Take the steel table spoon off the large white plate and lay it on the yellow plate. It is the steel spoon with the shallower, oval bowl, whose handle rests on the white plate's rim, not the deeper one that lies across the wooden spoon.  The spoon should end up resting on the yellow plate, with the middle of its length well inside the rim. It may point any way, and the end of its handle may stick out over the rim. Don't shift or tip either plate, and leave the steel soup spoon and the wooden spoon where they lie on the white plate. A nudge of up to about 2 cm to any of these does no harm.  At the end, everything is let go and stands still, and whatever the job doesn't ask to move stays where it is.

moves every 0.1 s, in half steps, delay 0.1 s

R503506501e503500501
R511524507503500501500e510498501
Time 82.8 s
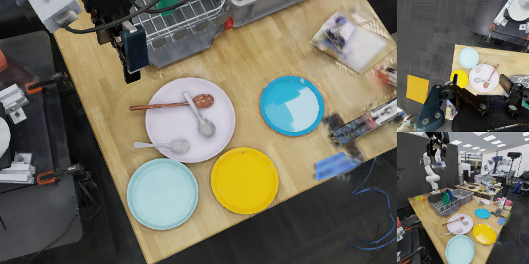C573 R473640319494594467447525581088e360576318

R524552514506500499500e521498504
R537588523511502498500e535496507
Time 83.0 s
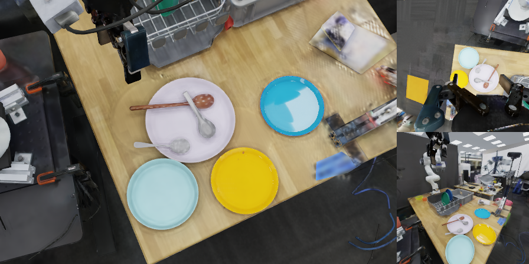C573 R474641319494594467447525581088e361576318

R545622529515504498500e548496511
R549652532518508499500e561496513
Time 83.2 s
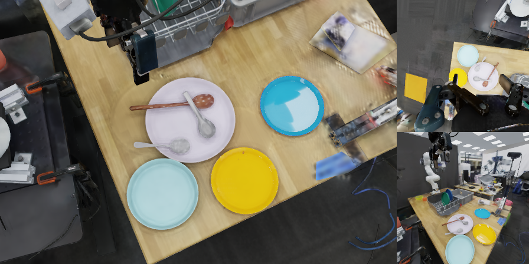C573 R476647321495595469446524581088e363576319

R547676533521512499500e573496513
R540692532522516498500e580500513
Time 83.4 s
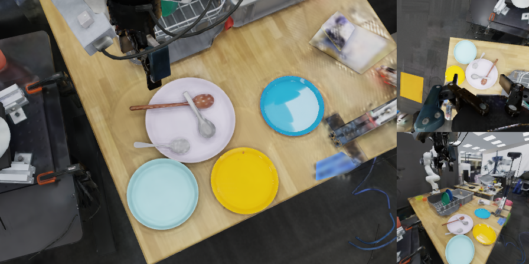C573 R480658324495596473447520582088e367575320

R532704530524522497500e587502514
R518710527526526496500e589506513
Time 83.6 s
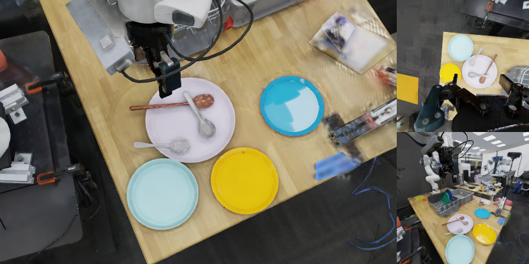C573 R484677327494598480450515586088e375575321

R504712519525530495500e592510511
R489708509522534494500e591514509
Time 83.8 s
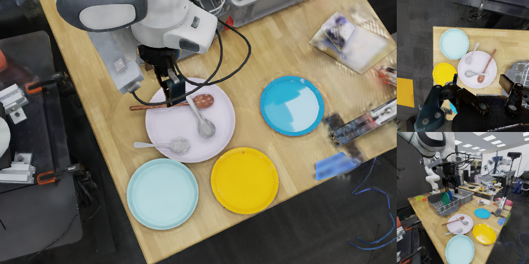C573 R485689329494599485454511588088e380576322

R474698499519536493500e592518506
R460686491518540494500e588522504
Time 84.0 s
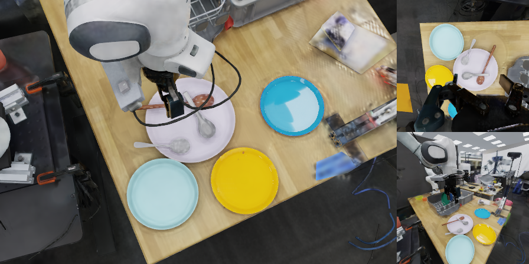C573 R484705330494599491461506592088e388577322

R449670484515540494500e585526503
R441654475510540494500e579528500
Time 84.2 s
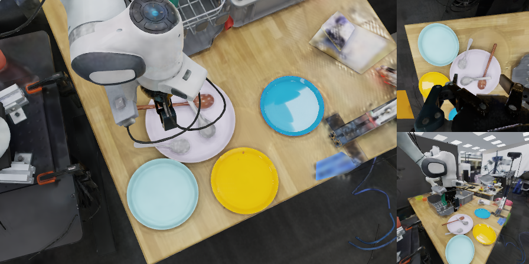C573 R481719329495600496470503595088e394579323

R435634469508540493500e573528498
R436614466503538494500e566528498
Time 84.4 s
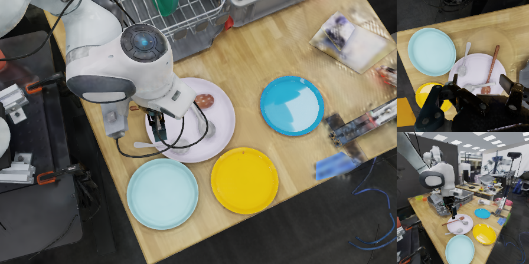C573 R477731327496600499479500598088e401581323

R438592467501534495500e556526497
R444572468500530496500e545522497
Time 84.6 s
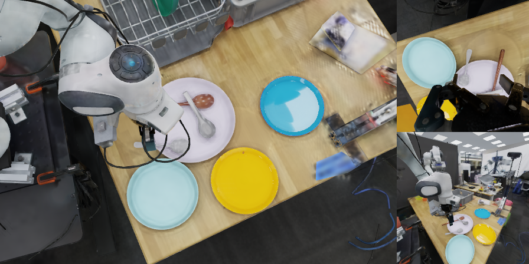C573 R472740325497600500487500599088e406583323

R456552473500524496500e533518497
R469532479500518496500e520510498
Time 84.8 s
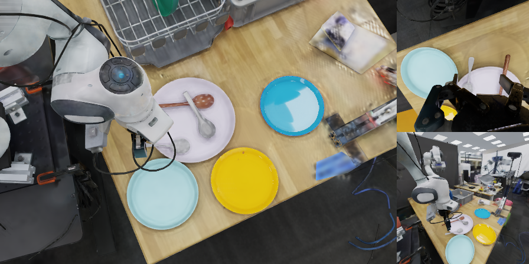C573 R467747323498600500495500600088e410585323

R483514487500512496500e508504498
R493502492501508497500
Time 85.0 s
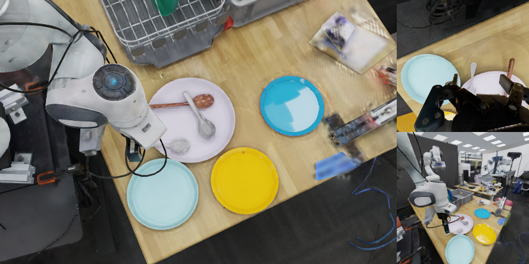C573 R465749322499600500497500600088e412586323

R497496495501506497500
R500496496
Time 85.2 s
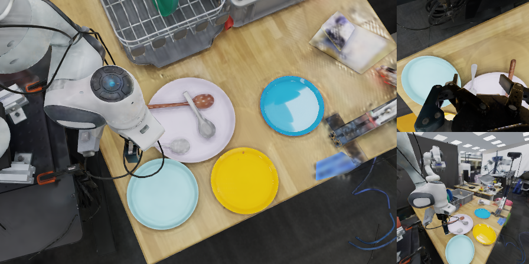C573 R465749321499600500497500600088e412586323

R498496497
R498496497
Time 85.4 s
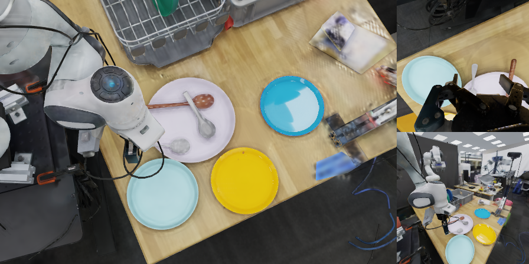C573 R465749321499600500498500600088e412586322

R497496499
R497496499
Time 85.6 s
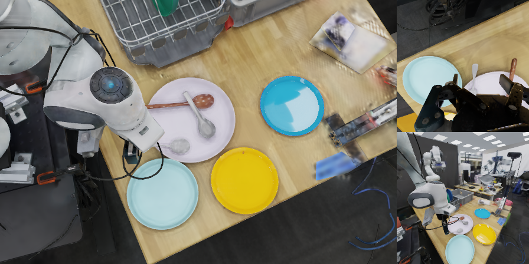C573 R465749321500600500499500600088e412586322

R498496501
R499496503
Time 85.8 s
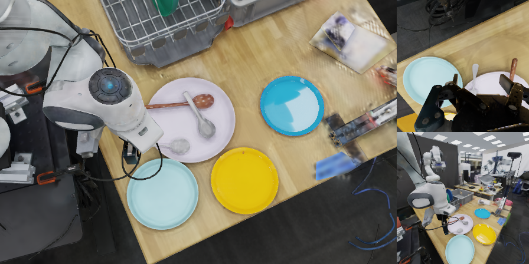C573 R465750321500600500500500600088e412586322

R499496503
R498496501
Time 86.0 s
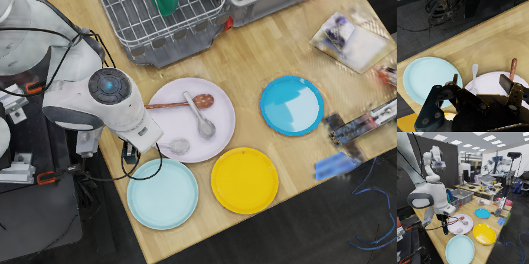C573 R465750321500600500500500600088e412586322

R500496500
R500496500
R500496500
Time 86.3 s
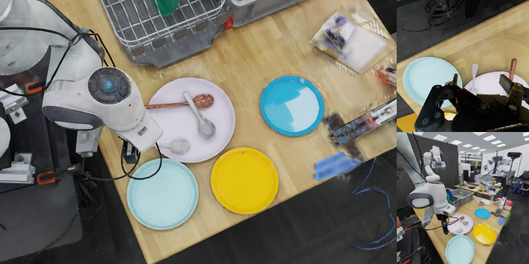C573 R465749321500600500500500600088e412586322

hold
hold
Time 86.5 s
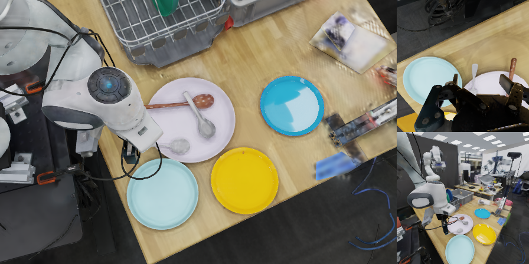C573 R465749321500600500500500600088e412586322

hold
hold
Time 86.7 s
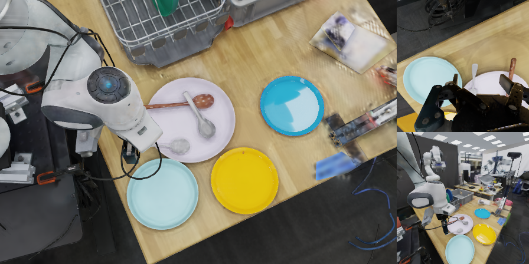C573 R465749321500600500500500600088e412586322

hold
R500516500498500501460
R500530500498498501460
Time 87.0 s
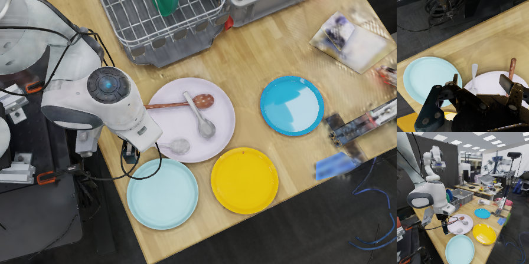C573 R465749321500600500500500600086e412586322

R500548500498498501460
R502564499500498500462
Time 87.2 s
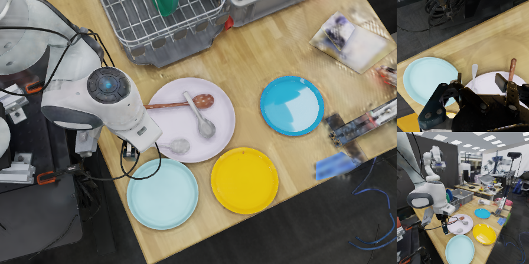C573 R464749321500600500500500600069e412586322

R503578501500498500472
R506584499501498502482
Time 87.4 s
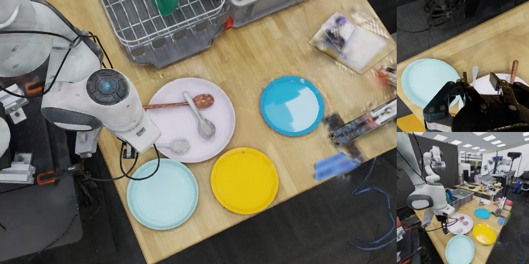C573 R463752321500600500500500600048e415588322

R511568498501498502492
R513550499
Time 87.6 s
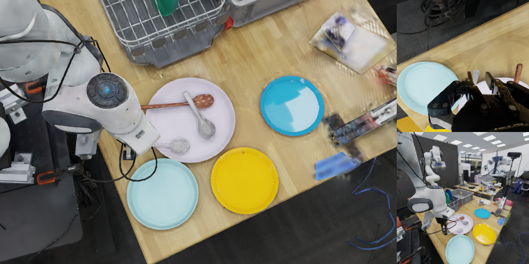C573 R463757321500600500500500600035e420591322

R516534500
R514522501
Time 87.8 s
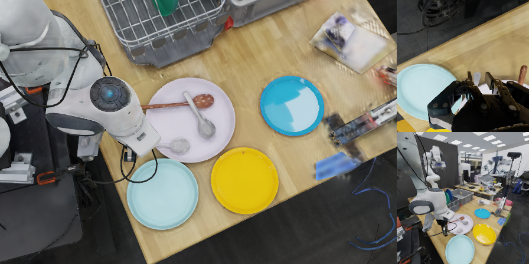C573 R463759321499600500500500600035e422593321

R513518499
R511518498
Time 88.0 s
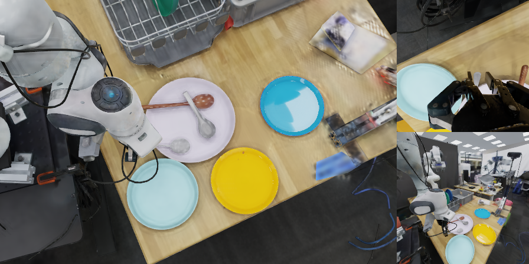C573 R463760321499600500500500600035e423593321

R508516498500496500464
R506514499500498500464
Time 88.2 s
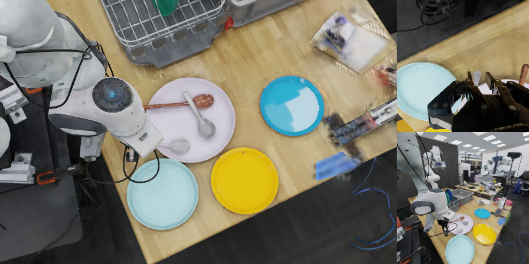C573 R464760321500600500500500600034e423594321

R503510498500498500468
R502504499500500500478
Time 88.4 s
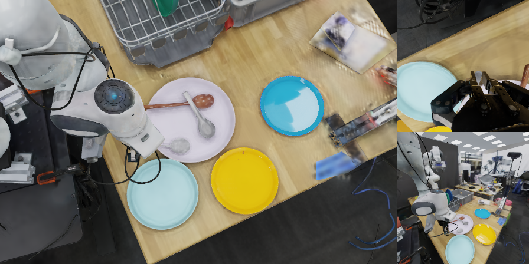C573 R464761321500600500499500600018e425595321

R500500500498500501484
R497500499498500501484
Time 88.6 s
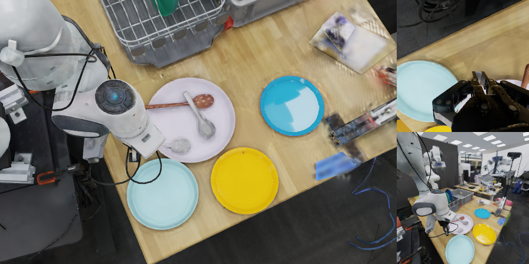C573 R465762321500600501499499600015e425595321

R496500500498500501484
hold
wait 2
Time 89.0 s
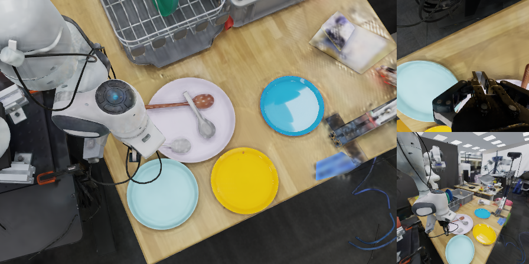C573 R465762321500600500499500600015e425595321

hold
R497480495
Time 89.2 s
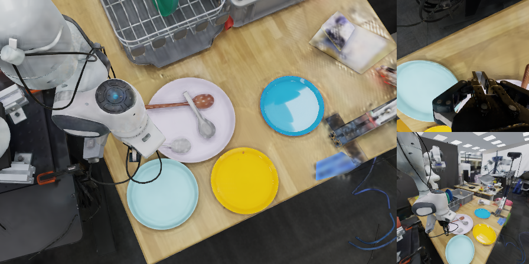C573 R465762321500600500499500600015e425595322

R497460488
R497430488
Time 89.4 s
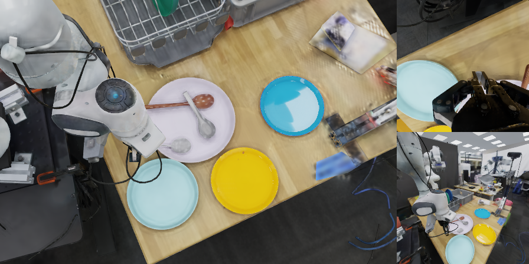C573 R465762321500600500498500600015e425595322

R497400490
R496408498
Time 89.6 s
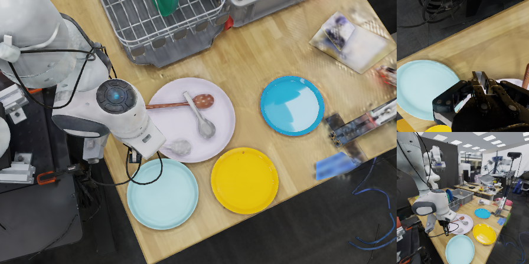C573 R465760319499600499499501600015e423594322

R491426501
R486452504
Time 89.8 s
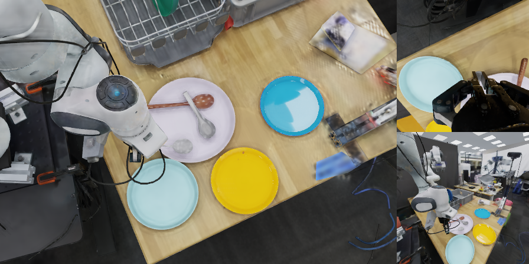C573 R466754319499600499499501600015e418590322

R484470500
R487480498
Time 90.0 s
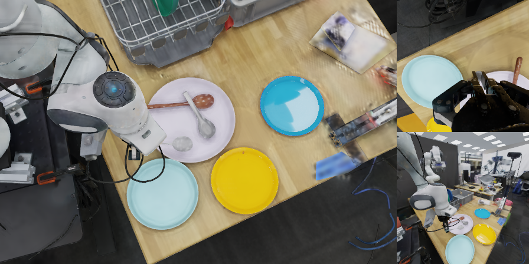C573 R466752320500600500499500600015e415588322

R490480499
R495480499
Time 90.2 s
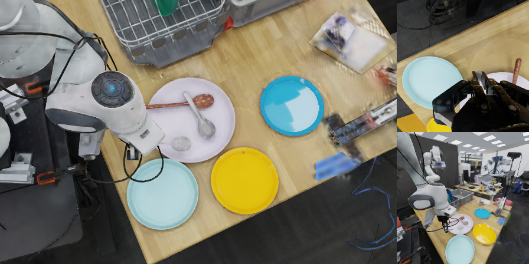C573 R465751320499600500499500600015e415588322

R497484499
R499488498
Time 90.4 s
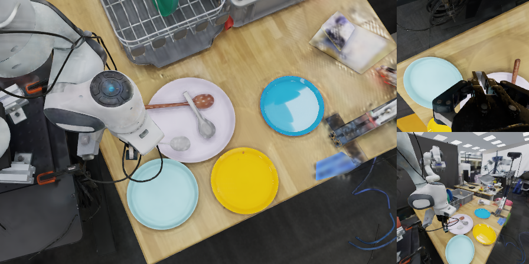C573 R465750320499600500499500600015e413587322

R499496498
hold
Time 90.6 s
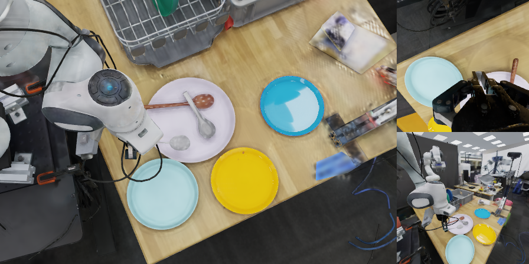C573 R465749320500600500499500600015e412586322

R501504497
R502504499
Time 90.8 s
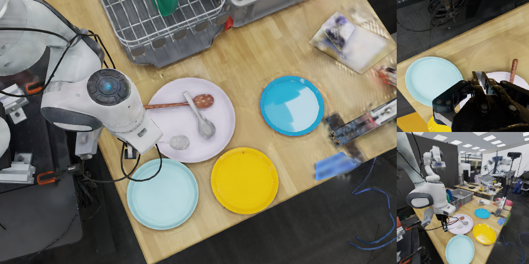C573 R464749320500600500499500600015e411586322

R502504499
R502504499
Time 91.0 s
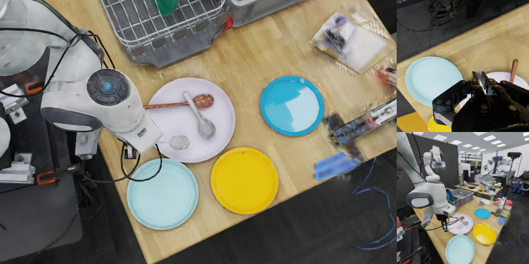C573 R464749319500600500498500600015e411586322

R502504499
R502504499
R502504499
R502504499
R502504499
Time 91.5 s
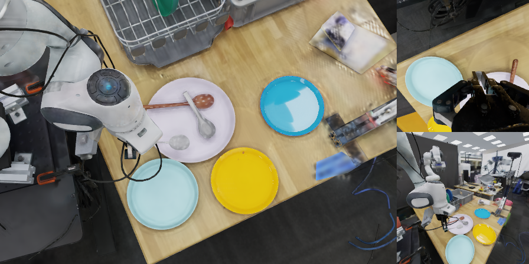C573 R464749319500600500498500600015e411586322

R502504499
R502504499
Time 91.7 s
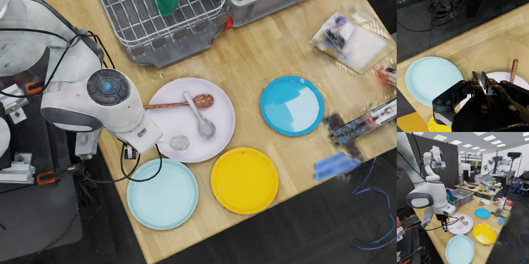C573 R464749319500600500499500600015e411586322

R503504501
R503504501
R504502502
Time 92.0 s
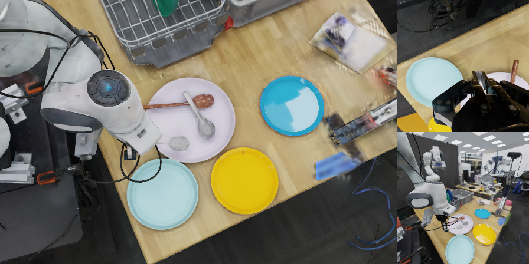C573 R464749319499600500499500600015e412586322

R505502501
R505500501
R504500502
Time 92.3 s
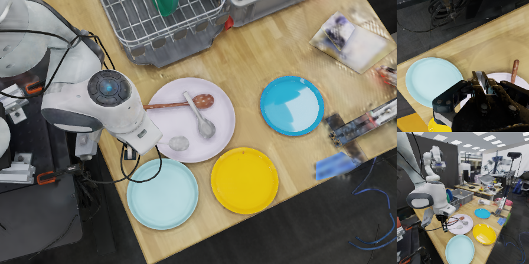C573 R464749319499600500499500600015e412586322

hold
hold
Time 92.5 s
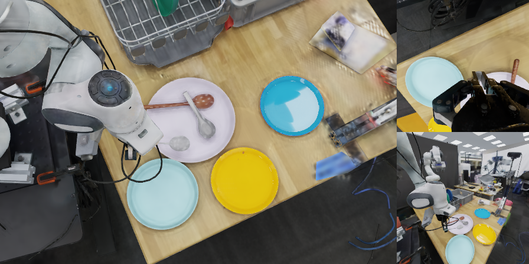C573 R464749319499600500499500600015e412586322

hold
R525496492501500497490
R549490480
R574490468501500495490
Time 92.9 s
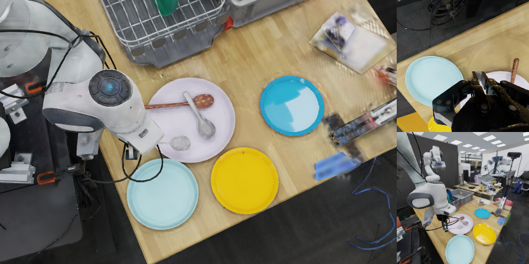C573 R466749319500600500499500600015e412586322

R584492462500498496490
R587496458501496497490
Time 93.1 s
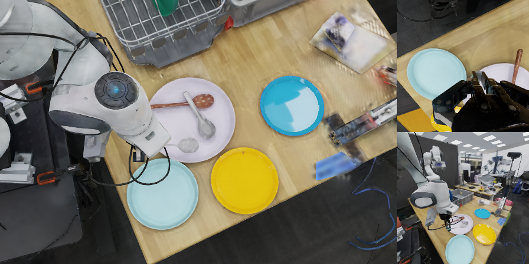C573 R472748317503600500500500600015e413587321

R588500460501496497490
R589502459
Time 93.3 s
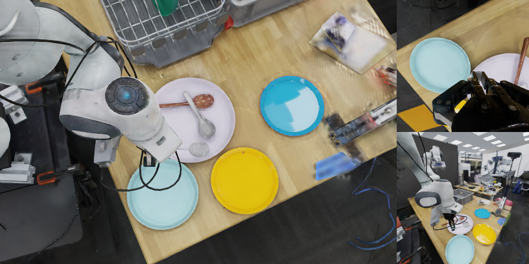C573 R478747314505600500501500600015e415588319

R589504462501496497490
R590506463
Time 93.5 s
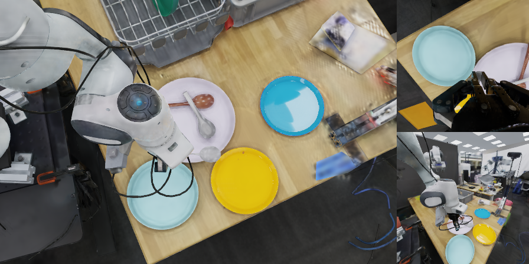C573 R485746311506600500501500600015e417589318

R590510463501496497490
R590512463
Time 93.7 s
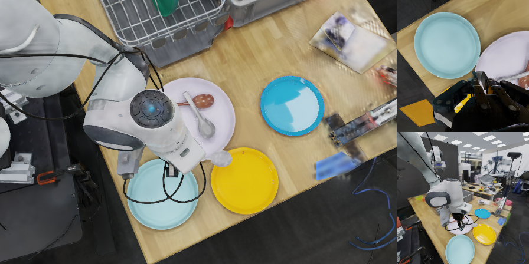C573 R492746308508600499501501600015e420591317

R590518463502494499490
R591522465502494499490
